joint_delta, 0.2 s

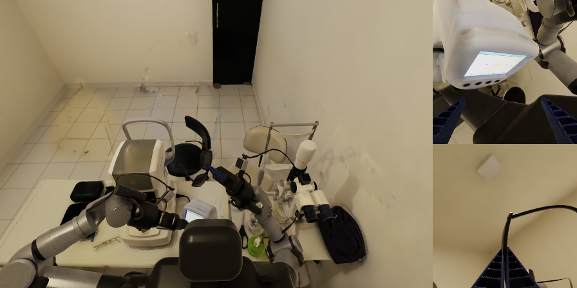R joints -41 -30 14 -116 0 -33 31, 333 -21 605, 4 54 84, 76 53 -37, 5. L joints 52 112 90 -136 150 55 58, 216 70 366, 6 -72 -69, -31 -67 67, 102. Camera -102 -40 1178, 68 -1 -73, -3 -100 -1

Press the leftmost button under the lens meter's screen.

R500500500500500500500495 L501511499499495490493501
